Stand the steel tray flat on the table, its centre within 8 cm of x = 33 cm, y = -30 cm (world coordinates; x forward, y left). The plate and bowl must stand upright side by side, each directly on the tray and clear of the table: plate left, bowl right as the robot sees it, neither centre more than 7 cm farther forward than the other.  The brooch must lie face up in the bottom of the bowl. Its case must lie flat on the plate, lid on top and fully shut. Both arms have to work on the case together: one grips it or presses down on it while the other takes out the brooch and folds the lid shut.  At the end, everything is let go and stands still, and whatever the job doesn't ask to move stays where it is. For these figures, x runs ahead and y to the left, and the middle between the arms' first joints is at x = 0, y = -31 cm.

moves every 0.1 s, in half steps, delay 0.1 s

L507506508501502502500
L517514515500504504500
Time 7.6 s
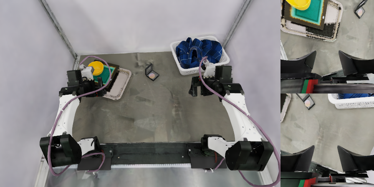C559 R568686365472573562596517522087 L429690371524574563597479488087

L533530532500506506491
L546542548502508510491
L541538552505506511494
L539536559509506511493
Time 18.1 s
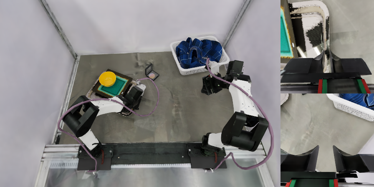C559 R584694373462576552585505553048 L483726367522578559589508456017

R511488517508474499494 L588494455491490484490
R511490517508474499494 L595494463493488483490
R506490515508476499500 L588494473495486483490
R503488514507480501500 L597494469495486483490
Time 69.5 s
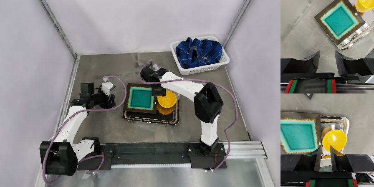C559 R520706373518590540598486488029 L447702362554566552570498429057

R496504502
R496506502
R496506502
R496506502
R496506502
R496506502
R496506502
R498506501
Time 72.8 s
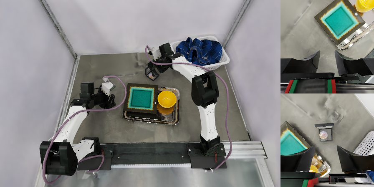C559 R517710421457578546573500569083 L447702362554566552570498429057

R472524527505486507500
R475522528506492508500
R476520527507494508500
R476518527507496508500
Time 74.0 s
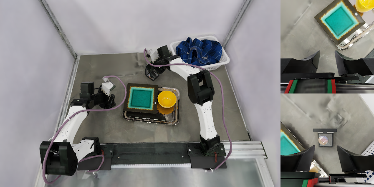C559 R515717423455577545570499571083 L447702362554566552570498429057

R484508513502496506500
R484508513502496506500
R484506513502496506500
R484508513502496506500
R486506512502498506500
R487500512504498505500
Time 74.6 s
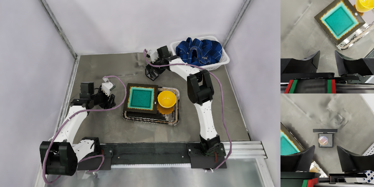C559 R514718424454577544570500572083 L447702362554566552570498429057

R488498513504498505500
R489498511504498505500
R489498511
R489500511
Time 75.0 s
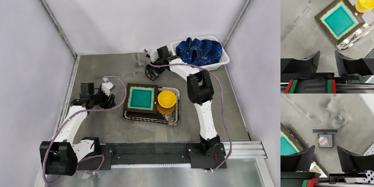C559 R514718424454576545570500572083 L447702362554566552570498429057

R491500510
R490500508
R490500508
R489500509
R490500508
R490500508
R490500508
R490500508
R490500508
R490500508
R492502507
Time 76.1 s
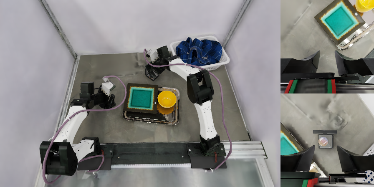C559 R513718425453576545569500572083 L447702362554566552570498429057

R496500506
R498498505
R498496505
R497496503
R495498504
R495502504
R494506507
R492512507
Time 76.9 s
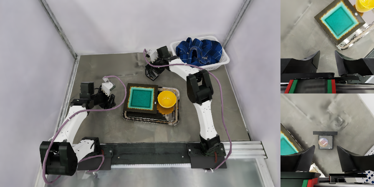C559 R513718425452575545569500572083 L447702362554566552570498429057

R492514507
R490516508
R489514509
R487512510
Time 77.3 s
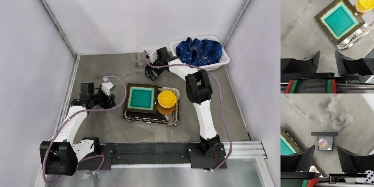C559 R513721426453576545569500572083 L447702362554566552570498429057

R488506507
R487506505
R487508505
R486508503
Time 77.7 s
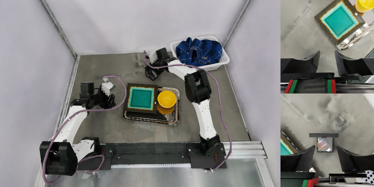C559 R512723427452575545569500572083 L447702362554566552570498429057

R488512503
R489516500
R489514500
R490518497
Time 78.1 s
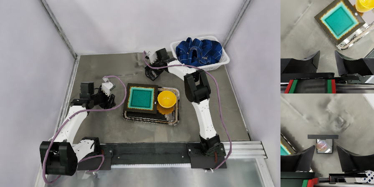C559 R512724428452575546569499572083 L447702362554566552570498429057

R491524495
R493524492
R492528490
R494532490
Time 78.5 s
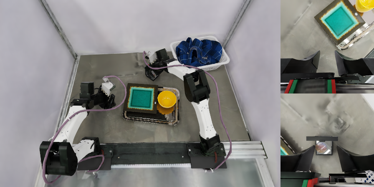C559 R511725429452574547569499572083 L447702362554566552570498429057

R495534487
R496540484495500498500
R497544482492500497500
R499546481492500497500
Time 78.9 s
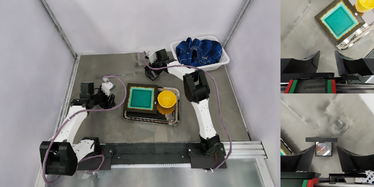C559 R511725430451572548569498573083 L447702362554566552570498429057

R500552478490500496500
R502558478490500496500
R503560475489502494500
R500500500500500500500
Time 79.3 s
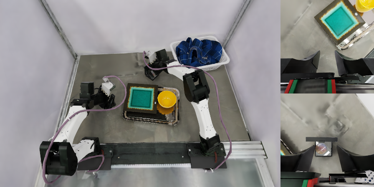C559 R510725431449571549568498573083 L447702362554566552570498429057

R500500500
hold
hold
R501504497
R501504497
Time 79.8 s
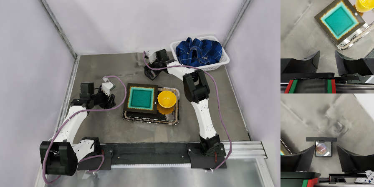C559 R510725431449570550568498573083 L447702362554566552570498429057

R500506496
R502506495
R502506495
R502506495
R503506492
R502506488
R502504484
R502504478
R503504475
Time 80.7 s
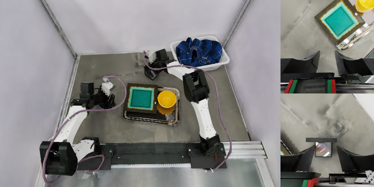C559 R510725431449570550568498573083 L447702362554566552570498429057

R501502471
R500500500500500500500
hold
hold
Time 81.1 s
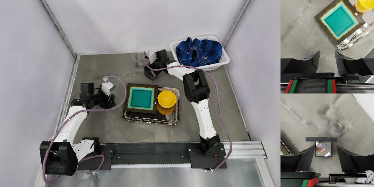C559 R509725431448569551568497573083 L447702362554566552570498429057

R500502496
R501504493
R502504495
R500504496
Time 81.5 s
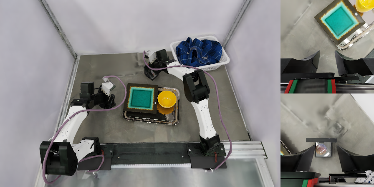C559 R509725431449569551568497573083 L447702362554566552570498429057

R500504496
R500504496
R501504493
R503504490
R503504481
R505504476
R504504472
R507502469
R507502465
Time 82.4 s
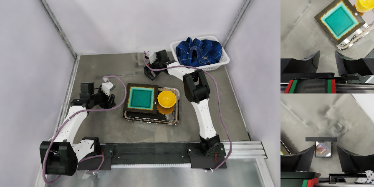C559 R509725431448568551568497573083 L447702362554566552570498429057

R509502458
R508504462495502498500
R506504463495502498500
R505504465494502496500
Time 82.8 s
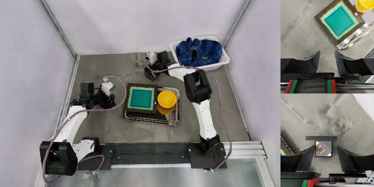C559 R510725429447567552568497573083 L447702362554566552570498429057

R504504468494500496500
R504504468494500496500
R505504470494500496500
R505504470492502497500
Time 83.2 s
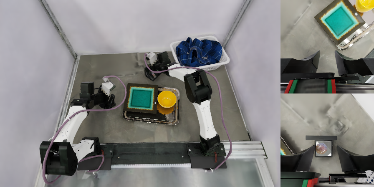C559 R510725429447567552568496573083 L447702362554566552570498429057

R503504471492502497500
R503504471492502497500
R503504471491500495500
R503504471491500495500
R503504471492500497500
R503504471492502497500
R503504471492502497500
R503504471491500495500
R503504471491500495500
R503504471492500497500
R503504471492502497500
R503504471492502497500
R503504471491500495500
R503504471491500495500
R503504471492500497500
R503504471492502497500
R503504471492502497500
R503504471491500495500
R503504471491500495500
R503504471492500497500
R503504471492502497500
R502504467492502497500
R501504465491500495500
R498504458491500495500
R496504452491500495500
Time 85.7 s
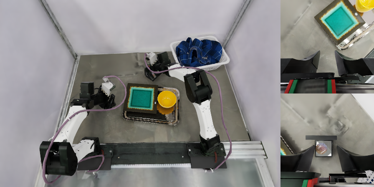C559 R510725429447567552568496573084 L447702362554566552570498429057

R497504450491502495500
R496502454494502496500
R499484472
R500484478
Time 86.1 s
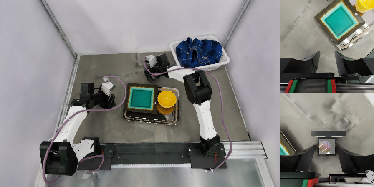C559 R509727424448569550567498574083 L447702362554566552570498429057

R499484483
R500484485
R500486485
R500486485
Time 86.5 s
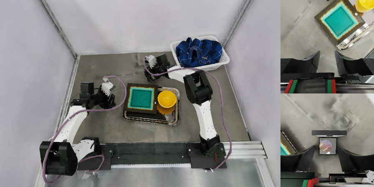C559 R510727423448569550567498574083 L447702362554566552570498429057

R499492487
R500498489
R500504489
R500508489
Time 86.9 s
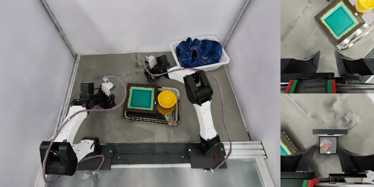C559 R509727423448569550568498574083 L447702362554566552570498429057

R501510491
R500516489
R500520489
R502522488
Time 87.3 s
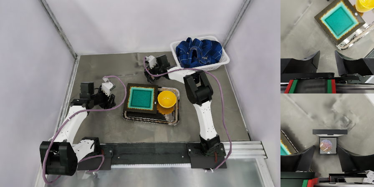C559 R509727423447568551568498573083 L447702362554566552570498429057

R502524488
R503524486
R503524486
R503524486496502495500
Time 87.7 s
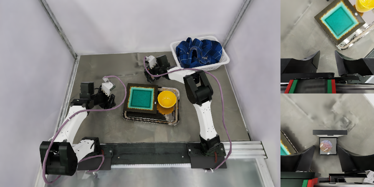C559 R509727424447567552568497573083 L447702362554566552570498429057

R503524486496500495500
R503524486496500495500
R503524486496500495500
R503524486494502496500
R503524486494502496500
R504520488497500497488
R502516488497500497488
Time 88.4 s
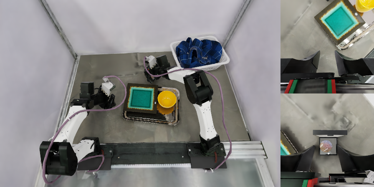C559 R509727423447567551568498573081 L447702362554566552570498429057

R503512492497500499475
R507508497499502498483
R508508499498502496488
R508508499498502496489
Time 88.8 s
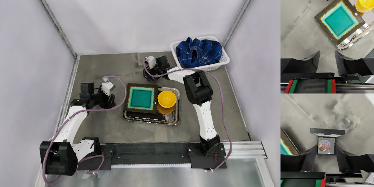C559 R508727423446567551567498574068 L447702362554566552570498429057

R508508499498502496489
R508508499
R508502499
R508494499
R508478499
R508460499
R508440499
R506422500
R504406500
R500390504506500504490
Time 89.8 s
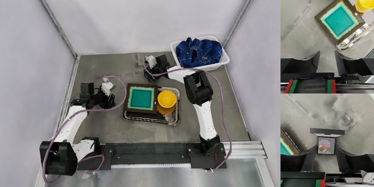C559 R510726421450572548568499573068 L447702362554566552570498429057

R491390495510510504490
R484398483511522506490
R476416462511534506490
R473440444509544505490
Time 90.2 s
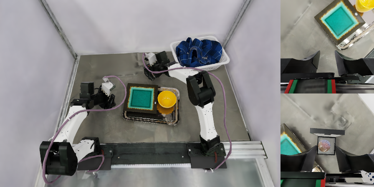C559 R509717418454572552573497569068 L447702362554566552570498429057

R474454442509550505490
R477456453511556506490
R482450462515560509490
R486444465517564510490
